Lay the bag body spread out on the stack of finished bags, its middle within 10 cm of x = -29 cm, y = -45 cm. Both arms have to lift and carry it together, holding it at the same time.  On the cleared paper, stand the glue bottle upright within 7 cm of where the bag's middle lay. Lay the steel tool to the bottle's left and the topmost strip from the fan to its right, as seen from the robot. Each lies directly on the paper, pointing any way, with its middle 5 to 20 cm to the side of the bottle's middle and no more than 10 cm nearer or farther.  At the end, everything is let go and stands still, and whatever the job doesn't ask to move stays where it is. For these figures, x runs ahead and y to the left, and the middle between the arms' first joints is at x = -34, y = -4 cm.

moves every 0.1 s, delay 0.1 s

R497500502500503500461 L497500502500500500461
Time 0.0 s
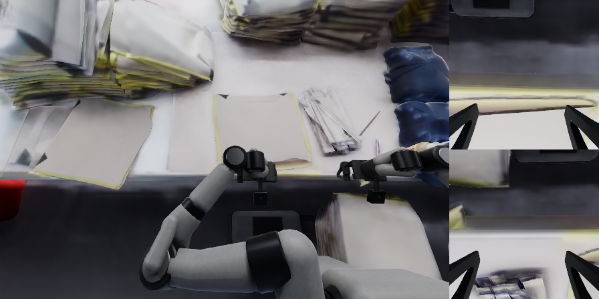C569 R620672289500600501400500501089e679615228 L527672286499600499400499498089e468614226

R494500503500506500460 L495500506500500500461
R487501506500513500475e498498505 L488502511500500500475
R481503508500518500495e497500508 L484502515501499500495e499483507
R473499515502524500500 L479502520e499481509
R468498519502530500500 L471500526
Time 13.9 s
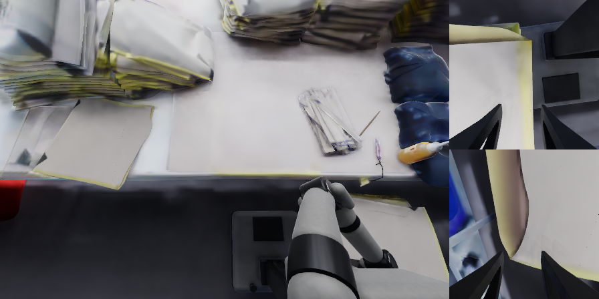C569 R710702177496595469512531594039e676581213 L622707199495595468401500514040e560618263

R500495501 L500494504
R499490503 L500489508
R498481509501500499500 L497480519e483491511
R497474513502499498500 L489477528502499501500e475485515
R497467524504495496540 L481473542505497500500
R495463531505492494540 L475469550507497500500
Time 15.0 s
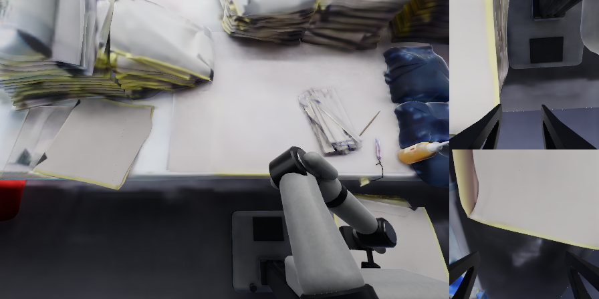C569 R703678206519598489485514598089e660554184 L606681235499599487400500505040e532589271

R485472554513480487500 L450480547508496500500
R487474557513480488500 L443485537506497500500
R486477558512480489500 L438489530504497499500
R486479560511482489500 L430495519
R486481562511483490500 L428496516
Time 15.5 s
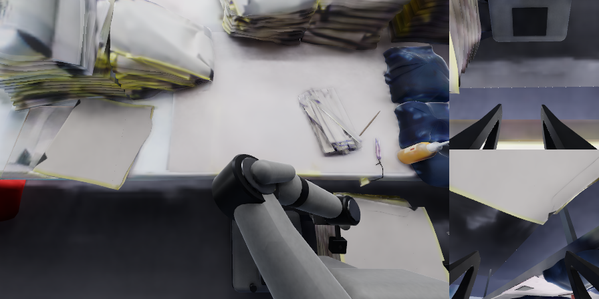C569 R694666233537591519452502588089e653552175 L579673254499600498400499501040e505571259

R486484562510483491500 L427497512
R485486563509483491500 L428496512
R484487564509484491500 L427496513e465491440
R483488565509484492500 L426496514e469498442
R484490564508484492500 L426498510500497499500
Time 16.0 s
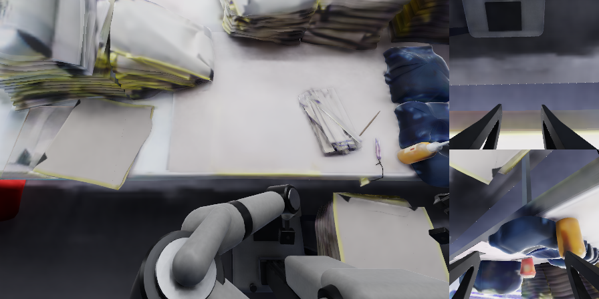C569 R688658264543579545429498571089e660556181 L542672259499600499400499502040e486560231

R487491563508484492500 L427499510
R493498555506487493500 L429498509
R496504549505490494500 L430498508e489507474
R498510538503493496500 L442498505e490508482
R500511530502495497500 L452501501498498499500
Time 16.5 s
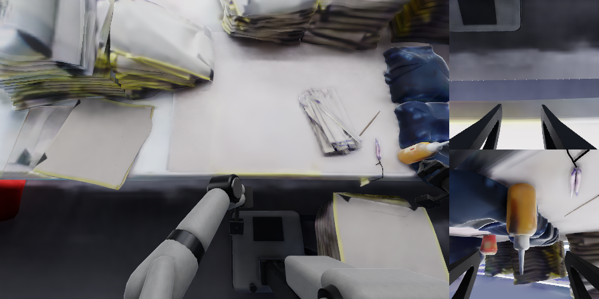C569 R684654294539566564415499553089e669561196 L506670266499600501400499501040e480561214

R502511518500497499500 L469502496497499498500
R502511510 L481501499
R502508503 L493500500
R500505500 L498501497
R499503499 L502500496
